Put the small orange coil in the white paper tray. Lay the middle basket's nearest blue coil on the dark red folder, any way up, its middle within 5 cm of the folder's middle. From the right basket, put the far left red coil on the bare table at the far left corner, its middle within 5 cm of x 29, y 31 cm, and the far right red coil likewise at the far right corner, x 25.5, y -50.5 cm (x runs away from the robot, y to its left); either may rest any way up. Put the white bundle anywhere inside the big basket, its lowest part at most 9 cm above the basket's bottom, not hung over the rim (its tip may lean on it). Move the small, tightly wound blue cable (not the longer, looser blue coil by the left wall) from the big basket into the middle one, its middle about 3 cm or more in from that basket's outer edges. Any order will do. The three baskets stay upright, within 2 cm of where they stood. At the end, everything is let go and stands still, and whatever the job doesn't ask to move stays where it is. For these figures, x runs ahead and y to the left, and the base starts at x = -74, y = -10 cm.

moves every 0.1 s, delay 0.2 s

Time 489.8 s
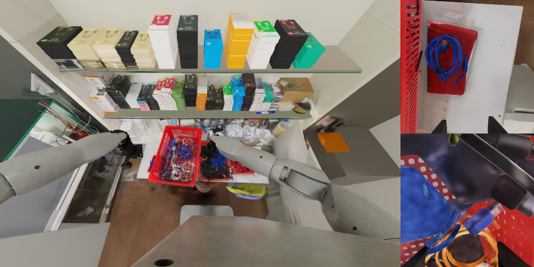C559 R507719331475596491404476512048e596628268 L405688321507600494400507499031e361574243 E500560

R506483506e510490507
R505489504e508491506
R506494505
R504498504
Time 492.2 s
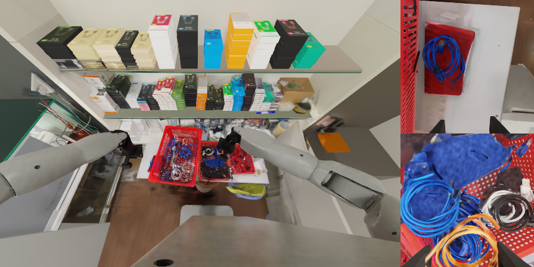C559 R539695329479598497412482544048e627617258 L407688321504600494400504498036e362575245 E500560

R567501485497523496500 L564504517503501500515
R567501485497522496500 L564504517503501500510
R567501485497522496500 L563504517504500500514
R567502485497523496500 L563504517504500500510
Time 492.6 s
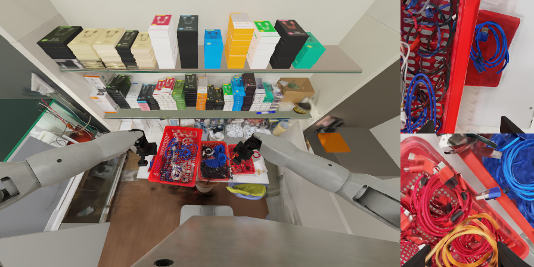C559 R565695323484599498431490571048e641610245 L429690327503600499400502498054e368582254 E500560

R567502483497523496500e527479467 L564504516504501501515
R566502484497523496500e524479468 L564505516503501501511
R556516484497519497500 L563506516503500500517
R547530484497515497500 L561508517504500500512
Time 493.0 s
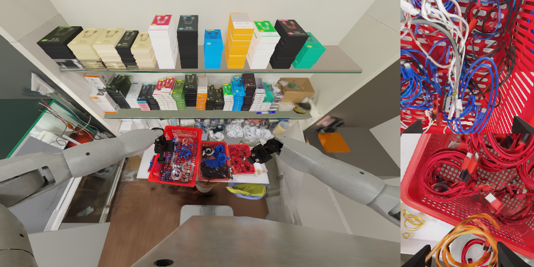C559 R591695318488599500458495591048e651603235 L452692332501600504400501498072e379591264 E500560

R527542490498509498500 L543519513503500501507
R506547494499503500500 L528529508
R492544497 L512528504
R488538499 L502525498
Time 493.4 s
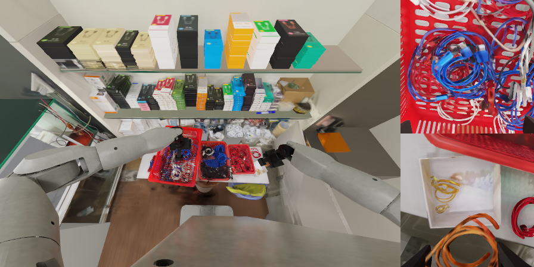C559 R607710314493600499472499596048e653603229 L471697340500599510400501498084e390599273 E500560

R492529500 L499514498
R495524501 L500504500
R495518501
R495516501
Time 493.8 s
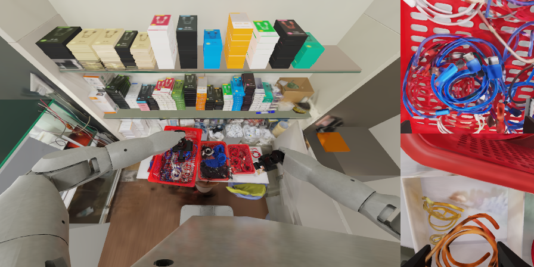C559 R605723314492600499471499596048e647610231 L470705338499600508400499497084e394603274 E500560

R494509500500500501514
R493503500500500501511
R495499501500500501506
R496499500
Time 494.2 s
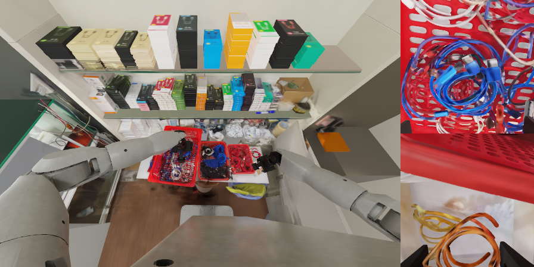C559 R605727314492600498472499596059e645613231 L470705338499600508400499497084e394603273 E500560

R496499500
R496500501
R496500501
R497499500
R498499500
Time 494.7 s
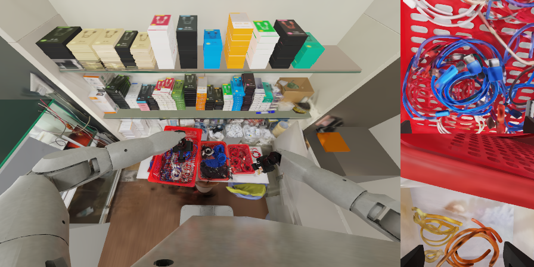C559 R604727314491600498472499596059e645613231 L470705338499600508400500497084e394603273 E500560

hold
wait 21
R500485499 L500511503
R499471499 L501524506500499499500
R500461500 L501525504
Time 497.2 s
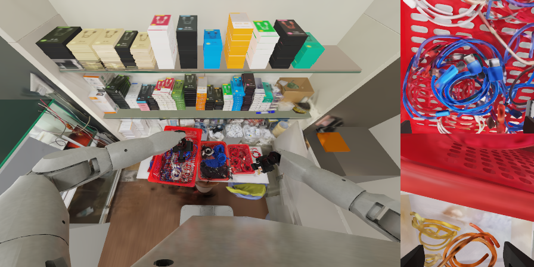C559 R602726314490600499471498596059e646612231 L471705339500600509400500497084e395604274 E500560

R510459500 L502522499
R511466500 L501516499
R511467502 L502511501
R509465504 L500509500
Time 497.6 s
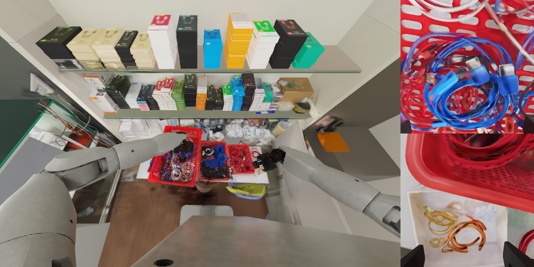C559 R601714313489599499471498596059e650607230 L471713341500600509400501496084e398606275 E500560

R508463506 L498509500e505507496
R513461511 L499510499e506508496
R514461511 L500512496
R513463509 L500510497
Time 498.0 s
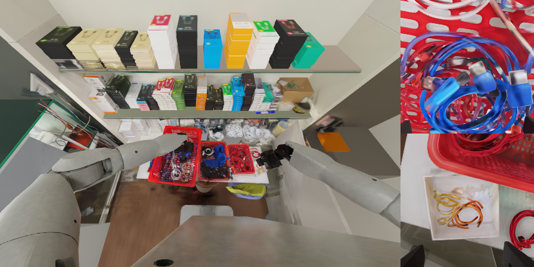C559 R603700315489599498471499596059e655600229 L471718342500600510400501496084e401609274 E500560

R509477505 L500505499500500500460
R506491502 L499501499499500501460
R503498499 L499500498499500501460
R503499498 L500500499500500500460
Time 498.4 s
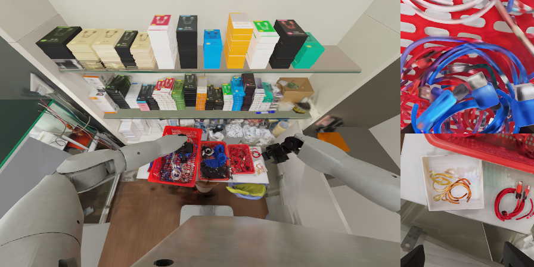C559 R606689319490599500471497596059e658595229 L472720342500600510400501496071e402610274 E500560

R502500498 L500500499500500500460
L499492498
L499483498
L500474500
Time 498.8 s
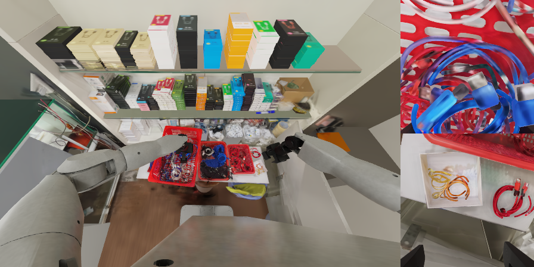C559 R606689318490600500471498596059e658595230 L472720342500600510400500496071e401610274 E500560

L497474501
L496476506
L497480505
L498483501
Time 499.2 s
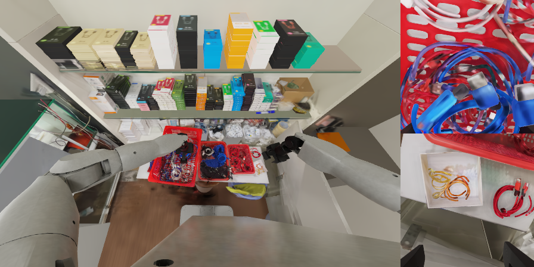C559 R606690318490600499471498596059e658595230 L472712341500600509400501496071e399608273 E500560

L498485500
L497488501
L497489503
L498489502
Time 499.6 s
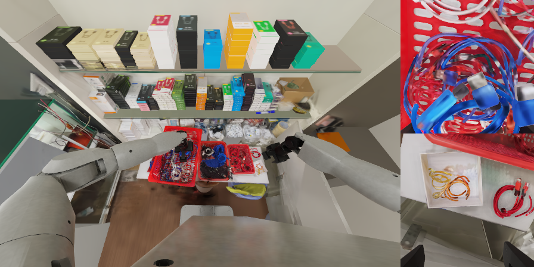C559 R606690318490600499471498596059e658595230 L472708340500600509400501496071e397606273 E500560

L499489502
L498488502
L498491502
L498494502
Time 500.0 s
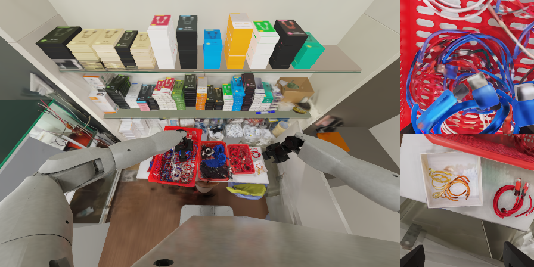C559 R606690318490600499471498596059e658595230 L472705340500600509400501496071e396605273 E500560

L498497502
L498497501
L498497501
L498497501
L499498501
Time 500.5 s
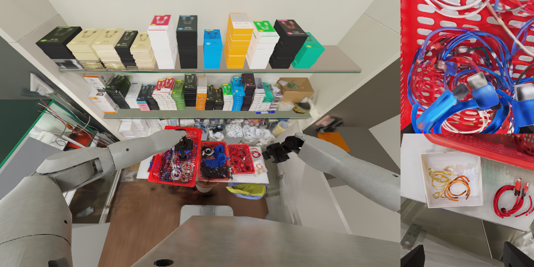C559 R606690318490600499471498596059e658595230 L472704340500600509400501496071e395604274 E500560

L500498501
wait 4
L503484499
L506469498500502500490
L524462494500506499490
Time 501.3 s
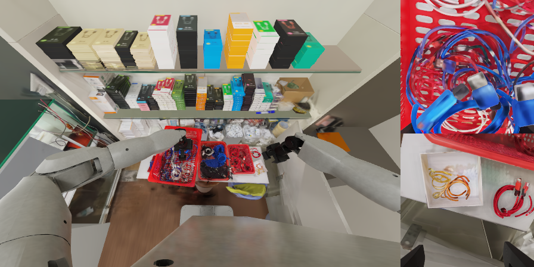C559 R606690318490600499471498596059e658595230 L472702340499600508400500496071e395603274 E500560

L538464489500508500490
L554480481499510500490
L568493476499512499490
L571501474498513500490
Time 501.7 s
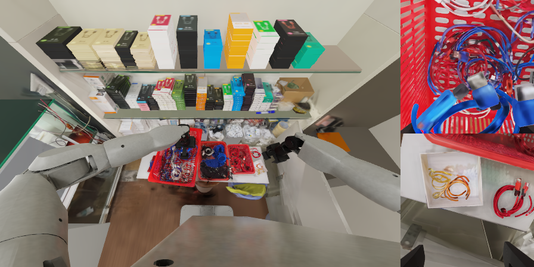C559 R606690318490600499471498596059e658595230 L482688338499600509400499504071e397602277 E500560

L569503471498513500490
L561511477499511499490e541523509
L554521480499509500490e541525504
L532538485498505501490
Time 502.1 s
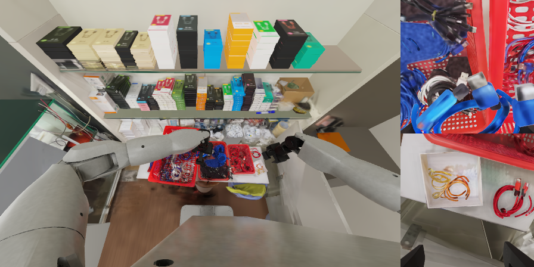C559 R606690318490600499471498596059e658595230 L508690327501600507402499522071e410608282 E500560

L516547490
L504544495
L497538497
L500527497
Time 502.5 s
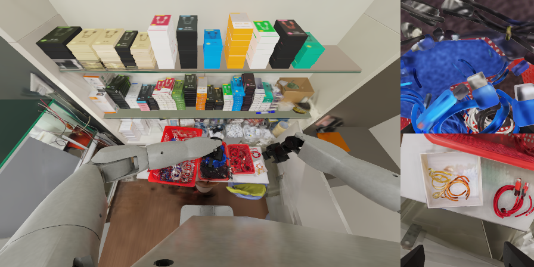C559 R606690318490600499471498596059e658595230 L517705324500600506403498526071e421616282 E500560

L502519498e508511491
L505510496499500498517e505508492
L506506492499500498517
L504502493499501499515
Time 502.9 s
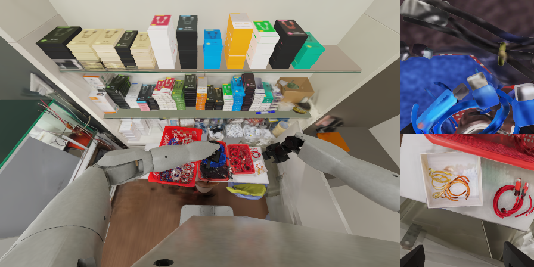C559 R606690318490600499471498596059e658595230 L515714326498600507403497525072e423619280 E500560

L502500497
L502500498
L502500498
L502499498
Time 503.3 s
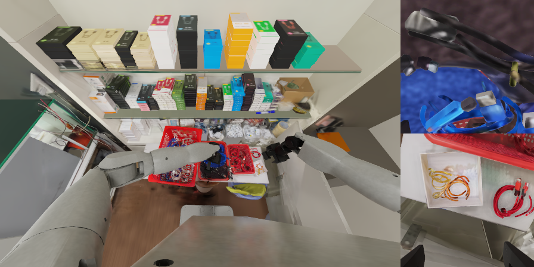C559 R606690318490600499471498596059e658595230 L515714324499600506403498525086e424620278 E500560

L502499498
hold
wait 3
L500486500
L500473500
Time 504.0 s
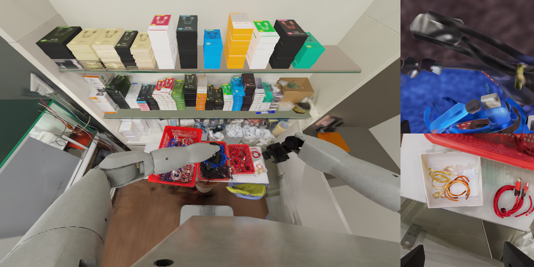C559 R606690318490600499471498596059e658595230 L516715323499600506403498526086e423620279 E500560

L500460496
L498452497
L500448494501497499500
L503448491501495499500
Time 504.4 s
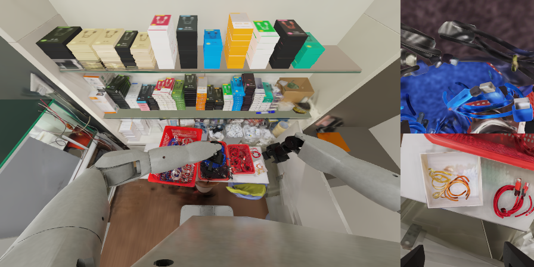C559 R606690318490600499471498596059e658595230 L518701320500600505404499527086e421618280 E500560

L521465499501487495485
L538481508502479492485
L546497514502475491479
L551505508501476491488
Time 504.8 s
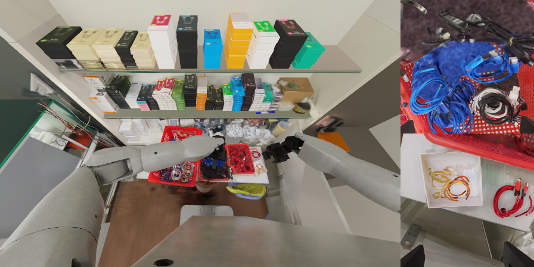C559 R606690318490600499471498596059e658595230 L524685322506599508400505508070e421617280 E500560

L550510507501476491481
L549509511501476491487
L549509513501476490476
L549510513501475491484e547520485
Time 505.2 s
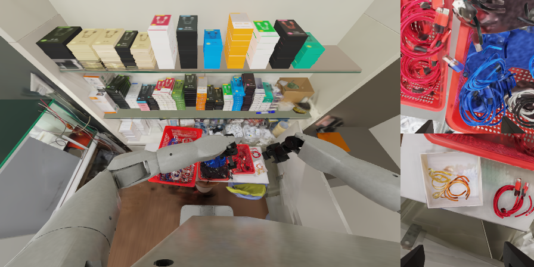C559 R606690318490600499471498596059e658595230 L544688325515598514405518474043e436625278 E500560

L539520511501482494493
L531531505499490496500
L516530502499495499500
L504524504
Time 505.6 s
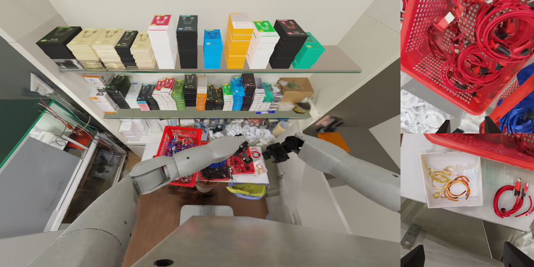C559 R606690318490600499471498596059e658595230 L562694331522595521417529452026e450631274 E500560

L499512503
L498504502
L498500502
hold
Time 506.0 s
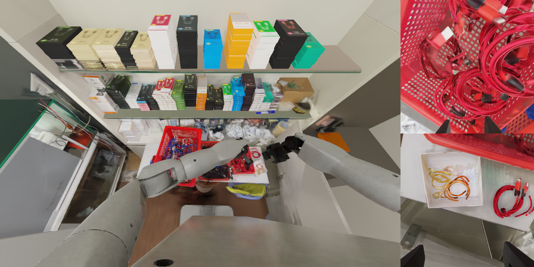C559 R606690318490600499471498596059e658595230 L562702332520596520419528448026e456632272 E500560

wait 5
L503510505496504499500
L507521510492508499500
L507524512493507499500
L507519512495504499500
L506515506497502500500
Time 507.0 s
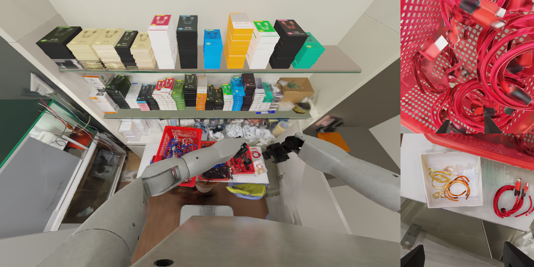C559 R606690318490600499471498596059e658595230 L563709334522597511415525454026e460631273 E500560

L507512502
L505512501
L505512500
L502508500499501500475
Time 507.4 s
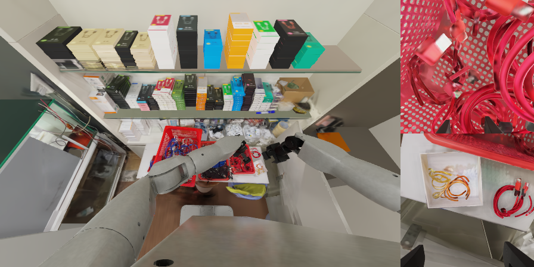C559 R606690318490600499471498596059e658595230 L566714336523597508415524454026e466630274 E500560

L501502499499501500475
L500499499500500500489
L500499500500500500495
L500499500500500500495
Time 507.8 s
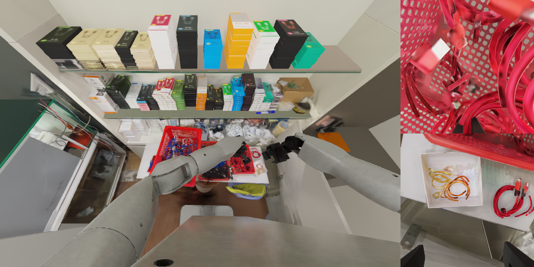C559 R606690318490600499471498596059e658595230 L566717336523597508414524455006e468630274 E500560

L499499500500500500495
L501496504
L501494508
L502490513
L502489516
L501477515
L500468511
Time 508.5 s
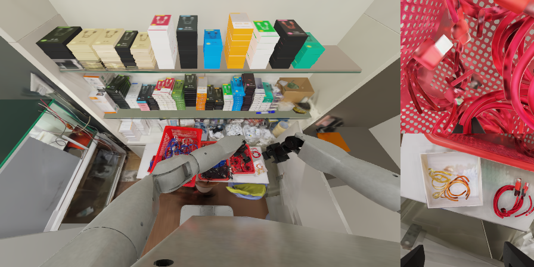C559 R606690318490600499471498596059e658595230 L567715339522597507414523455006e469629276 E500560

L500460506
L497457504
L495474503
L496491503
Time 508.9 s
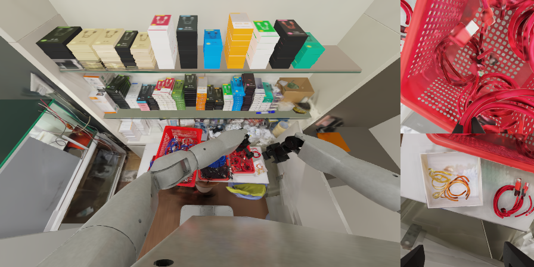C559 R606690318490600499471498596059e658595230 L568701341523597507414524456006e467627279 E500560

L497500501
L498501500
hold
hold
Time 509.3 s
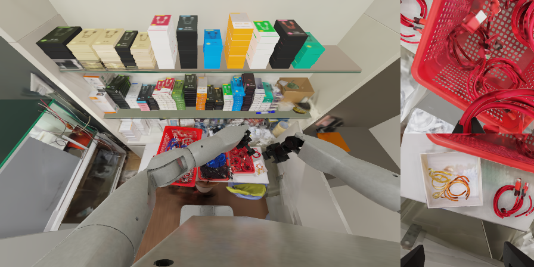C559 R606690318490600499471498596059e658595230 L568697343524597508414525456006e465626280 E500560

hold
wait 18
L486493500500501500496
L472488501501502501496
L451484504502504502496
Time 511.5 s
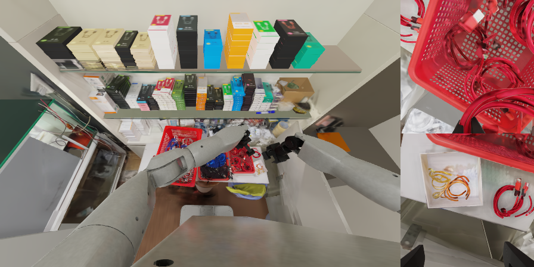C559 R606690318490600499471498596059e658595230 L567697343524597508414525456006e463626280 E500560

L441481506502505502496
L457486505501503502496
L455487505501502502496
L451482503502504502496
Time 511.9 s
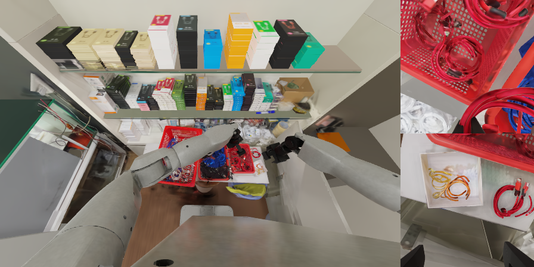C559 R606690318490600499471498596059e658595230 L550693343522597508411523460006e448626280 E500560

L441482502502506502496
L428490508502504503496
L426496510502503503496
L429498507501504503496
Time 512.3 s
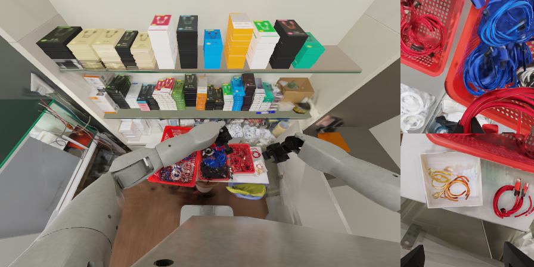C559 R606690318490600499471498596059e658595230 L528688344520598509408522467006e429622278 E500560

L433498505501504502496
L433497506502504502496
L433496506502504502496
L432497506502504502496
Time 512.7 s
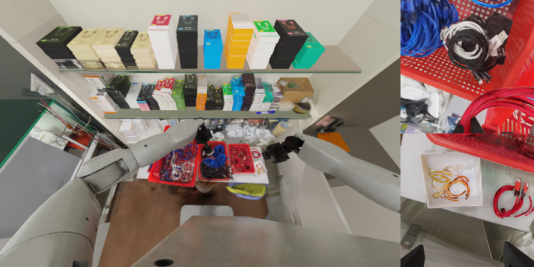C559 R606690318490600499471498596059e658595230 L502688347518598509406519472005e409616274 E500560

L431497507502503503496
L431497506502503503496
L433497505502504502496
L432496506501504502496e470481481
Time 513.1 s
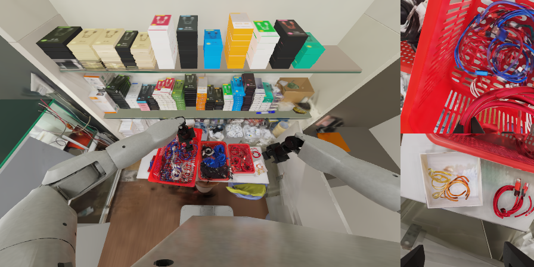C559 R606690318490600499471498596059e658595230 L476688350516598510404518478005e395608268 E500560

L431497506501504503496e473481482
L432498505502503503496
L431500502501503503496
L431499502501504503496
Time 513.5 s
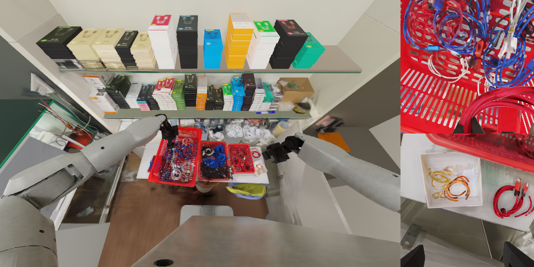C559 R606690318490600499471498596059e658595230 L451686354515598513403517485005e383601262 E500560

L430499504501504503496
L432498504501503503496
L435506503500503503496e487480495
L440514503500503503496e491484500
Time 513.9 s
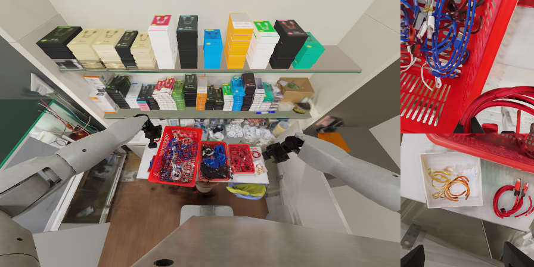C559 R606690318490600499471498596059e658595230 L425687356513598514401514491005e376594257 E500560

L458528505501502503496
L478537507
L498549502
L509554499
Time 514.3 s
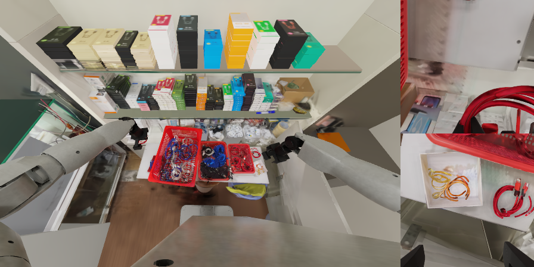C559 R606690318490600499471498596059e658595230 L403697358509598515401510493005e375593258 E500560

L510554497e525520518
L507550500e526519519
L503538502
L503524510
